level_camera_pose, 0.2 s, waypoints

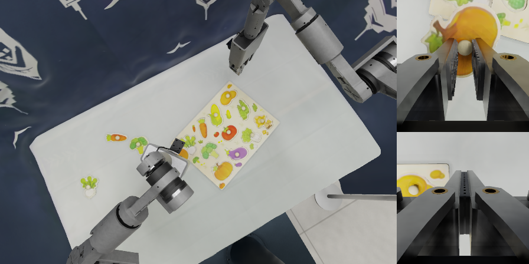R 127 768 381, -1 100 -1, 67 1 74, 0. L -64 748 92, 5 99 14, 90 2 -44, 12. Camera 838, 0 97 23, 100 0 0
R532692345499600499567501574000 L484687273505599514590502456012

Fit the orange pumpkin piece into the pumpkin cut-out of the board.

R531692345499600500568501574000 L500687275505599515590502457008
